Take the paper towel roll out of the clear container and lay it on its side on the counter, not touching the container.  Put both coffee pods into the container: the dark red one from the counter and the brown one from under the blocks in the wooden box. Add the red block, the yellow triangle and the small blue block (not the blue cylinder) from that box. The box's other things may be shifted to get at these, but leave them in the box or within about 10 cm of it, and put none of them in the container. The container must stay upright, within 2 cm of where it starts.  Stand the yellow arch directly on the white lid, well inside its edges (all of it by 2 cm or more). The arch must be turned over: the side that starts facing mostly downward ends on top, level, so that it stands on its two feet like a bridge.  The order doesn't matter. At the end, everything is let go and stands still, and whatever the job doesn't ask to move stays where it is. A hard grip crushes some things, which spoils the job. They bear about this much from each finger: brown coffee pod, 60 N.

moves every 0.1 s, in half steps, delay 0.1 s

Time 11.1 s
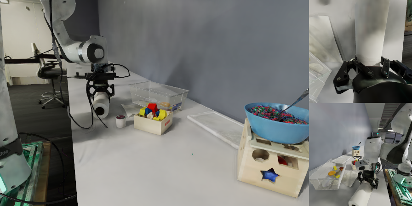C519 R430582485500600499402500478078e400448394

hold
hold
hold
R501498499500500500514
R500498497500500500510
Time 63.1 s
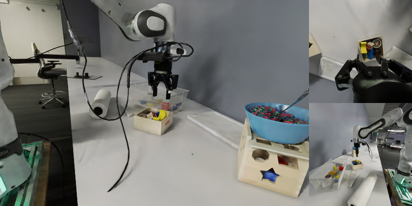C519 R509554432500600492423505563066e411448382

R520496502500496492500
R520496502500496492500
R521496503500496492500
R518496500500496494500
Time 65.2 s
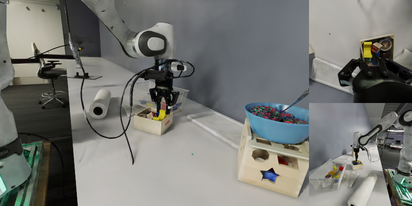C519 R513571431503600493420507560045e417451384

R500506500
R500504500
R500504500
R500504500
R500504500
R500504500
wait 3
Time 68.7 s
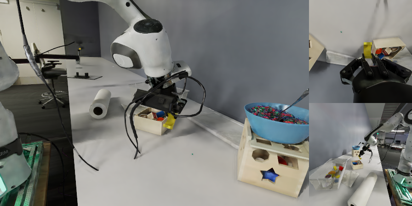C519 R520564408528583547415499553030e405445373

R517518445552482469490
R522536439562480464490
R529548432564482461490
R534548447552486466490
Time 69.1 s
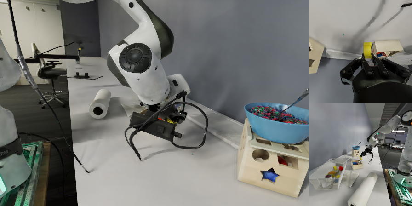C519 R519569398533562571411496545030e413448369

R542544465541490469490
R542532489524492476490
R539520505515494484490
R533502511508496485490
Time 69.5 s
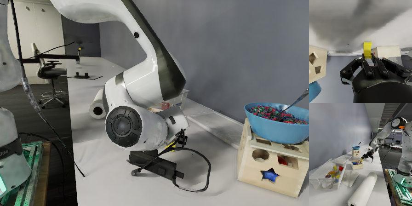C519 R521576392535547581409497541030e424453365

R526500510504498490490
R520500507502498491490
R519500506502500491490
R517500508502500491490
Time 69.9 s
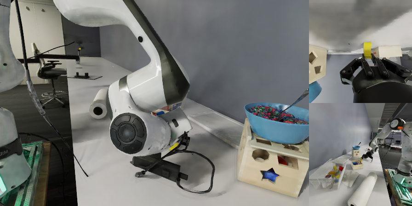C519 R522576392535546582409497541030e426454365

R517500508502500491490
R516500506501498493490
R512500505
R506500503
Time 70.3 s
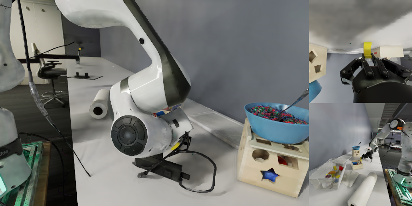C519 R524576393536544582408500540030e427455365

hold
hold
hold
hold
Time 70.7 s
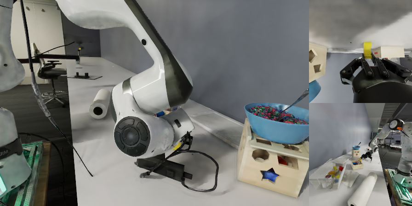C519 R524576394536544582408501540030e428455365

hold
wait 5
R499500499500502500526
R497500500500500500526
R497500500500500500526
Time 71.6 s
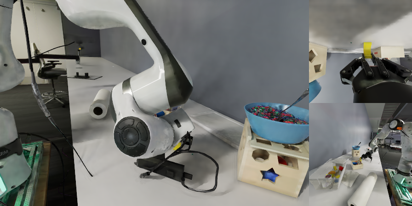C519 R524576393536544582408500540037e428455365

R500496500500500500518
R501492501501500499510
R503490503
R503492503493500502500
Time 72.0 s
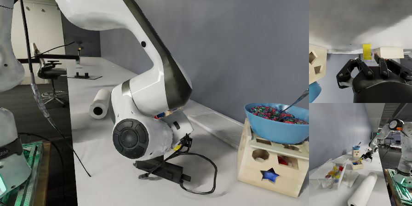C519 R524577393536544582408500540056e428455365

R503492503488500505500
R503494503467500513500
R502494504452500521500
R502490507438500528500
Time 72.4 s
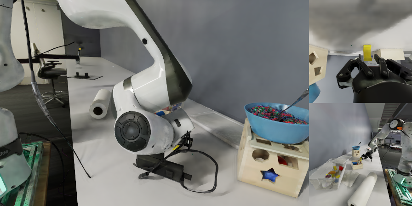C519 R524579392534555576408500540056e426454367

R503484508432500531500
R505484507429502531500
R506488503428504529500
R507492501428504529500
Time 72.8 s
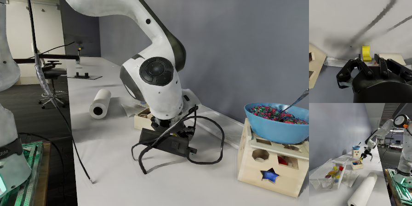C519 R523579393520583552407499538056e420451372

R510496498428506527500
R512498495428506527500
R515498492428506527500
R516500491428506527500
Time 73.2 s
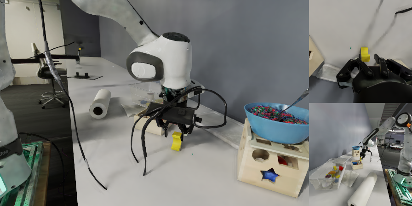C519 R522579394508597522407499537056e419450376

R519504490426508528500
R523506489424508528500
R528506490424506528500
R532506491422506527500
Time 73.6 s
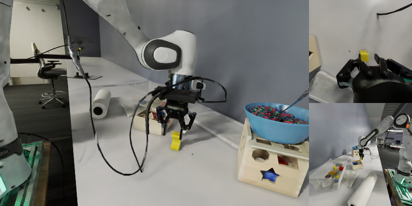C519 R520578394492599487407498537056e423454383

R534506492422504527500
R536506492429504522500
R537506495436504518500
R535504494450504511500
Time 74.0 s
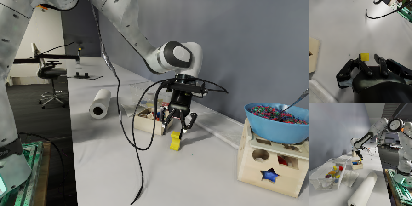C519 R520579393477584451407496538056e433464396

R532500494462504506500
R529496494475504501500
R527490494483502498500
R521488495488502495500
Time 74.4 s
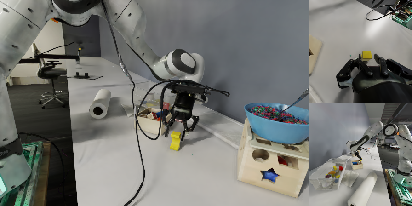C519 R522581393473576441408496538056e438472402

R517488496491502495500
R514488496493502496500
R511492499493502496500
R507498501
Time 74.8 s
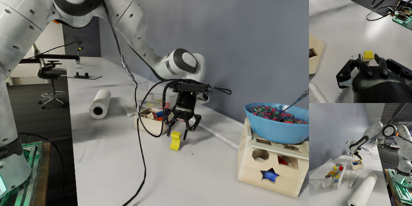C519 R523579392473575439408499539056e439473402

R504502501
R500504500
hold
hold
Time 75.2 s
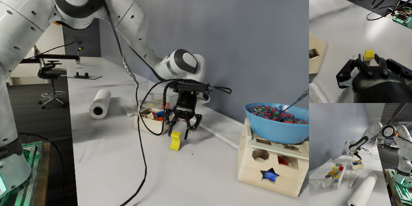C519 R524579393474574438408500539056e440474403

hold
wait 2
R499498501501500501460
R499498501501500501460
R499498501501500501460
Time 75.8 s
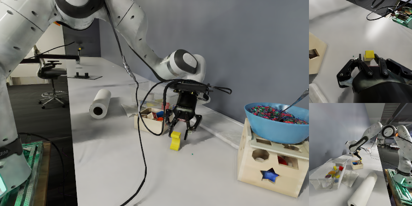C519 R524579392474574438408500539048e440475403

R499498501501500501460
R497500500501500501466
R497500500501500501470
R497500500501500501470
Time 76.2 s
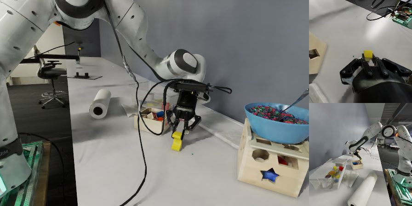C519 R524579392474574438408500539030e440475403

R499488501501500501470
R499474501
R520460523510502495490
R539450543515504489490
R554460559530508479490
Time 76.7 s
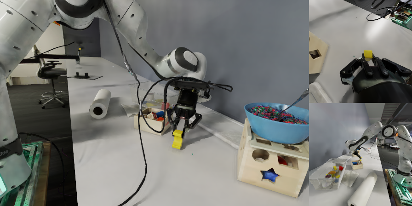C519 R526575394475575439408502540030e439474402

R558474568541510472490
R562490569552514463490
R560500567558518456490
R559504572563520454490
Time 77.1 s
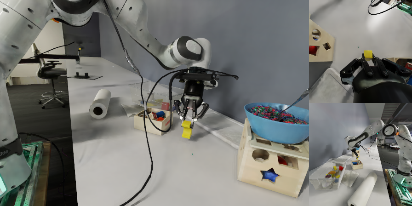C519 R535572403484587454410506543030e439471400

R554504575564520453490
R556502582564520453490
R556502588564522453490
R554502586563522454490
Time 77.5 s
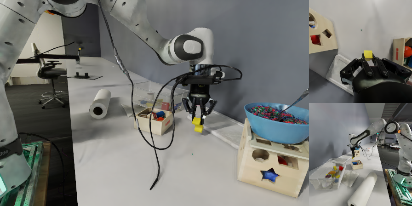C519 R549572416507599487417513555030e437466394

R556502582563522454490
R552502574563522454490
R549502565561520453490
R550502558557518454490
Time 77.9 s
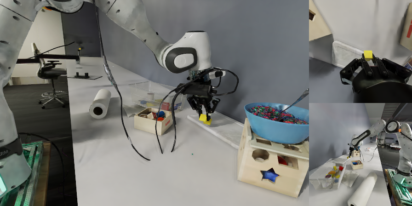C519 R560573430530594517427511567030e437465390

R551504554551516457490
R561518558545514462490
R571534561540514464490
R565548547535514470490
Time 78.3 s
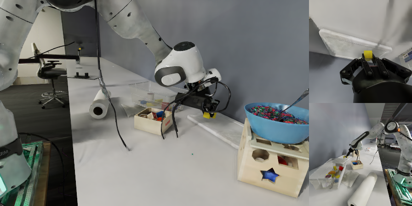C519 R566573440549579537433507574030e443470384

R561556533531512474490
R549552511520510483490
R540544498512510489490
R529528494505508494490
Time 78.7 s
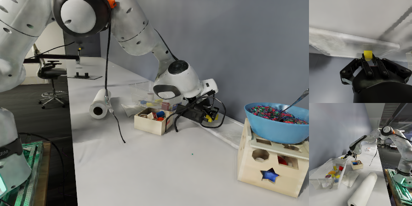C519 R572581444557569544436503577030e452479377

R518512500503504494490
R511502502500502494490
R508500500500502494490
R507502495
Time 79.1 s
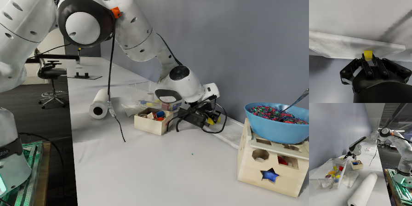C519 R573582445558568545437503578030e455483375

R505504494
R504506496
R504506496
R503502497
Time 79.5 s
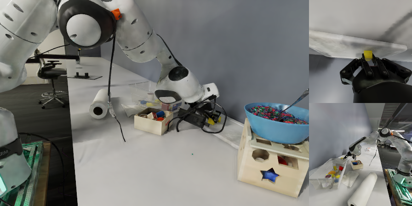C519 R574582445559568544438504578030e455483375

hold
hold
hold
hold
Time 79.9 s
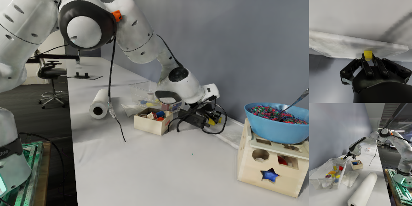C519 R574582444560567544438504578030e455484375

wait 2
R497500500500500500524
R497500500500500500524
R497500500500500500524
R499500499500500500516
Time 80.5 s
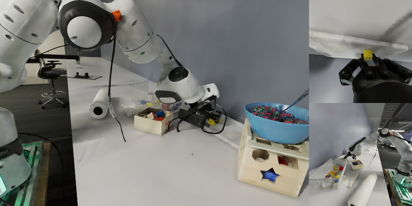C519 R574582445560567544438504578046e455484375

R494488495500500500508
R491476492
R467444486497504506500
R444414479495506512500
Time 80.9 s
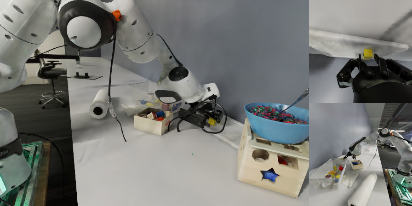C519 R575580444560567544438504579054e453481376

R397414477491510519500
R357420477489514528500
R347446476486518533500
R357458468486524536500
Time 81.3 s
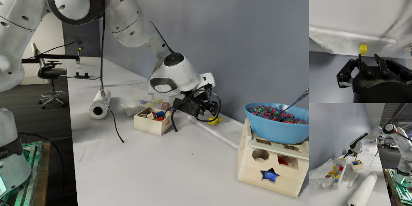C519 R563571444556573539441503580054e443469382

R359466465485528543500
R383472463487528539500
R358472461484532545500
R331474458483538552500
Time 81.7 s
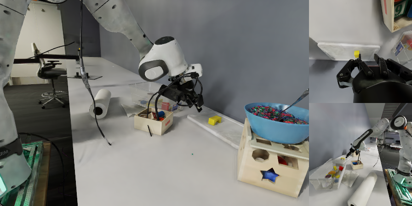C519 R547568443545585527449500586054e425457391

R305472457478544561500
R291466458477546565500
R301464456479546559500
R318466455480542552500
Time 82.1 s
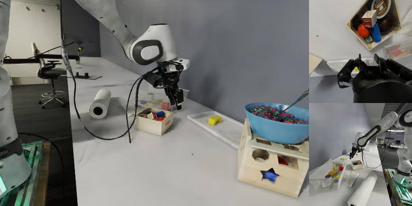C519 R524566441524596512464497593054e414451390

R346472456484534539500
R370480459487526529500
R403486464490520520500
R426488469491516513500
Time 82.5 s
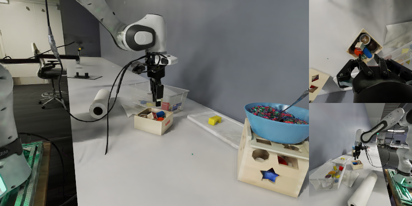C519 R502563438504600503478498597054e406447383

R452490473492512509500
R468490479493510505500
R478490480495508503500
R482490481496508502500
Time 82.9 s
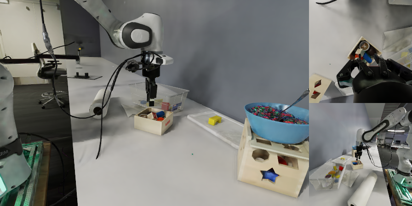C519 R498563437501600502480498598054e404446381

R483490483496508502500
R483490483496508502500
R486490485496506502500
R491492489
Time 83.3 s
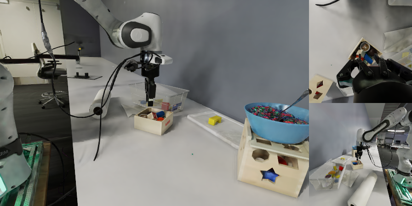C519 R496562435500600500482500598054e404445380

R495496493
hold
hold
R503504500
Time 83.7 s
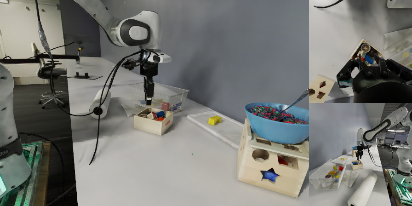C519 R495561435500600500483500599054e403445378

R503502500
R504502501
R504502501
R504502501
R504502501
R503502503
R503502503
R498512511500498500460
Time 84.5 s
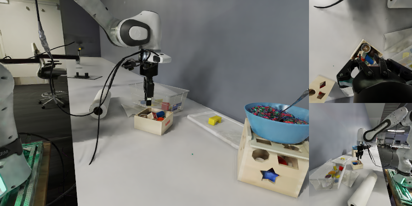C519 R495561434500600500483500599054e403445379

R493520523500496500460
R489544528500496500460
R489564530501496499469
R494576524501498499477
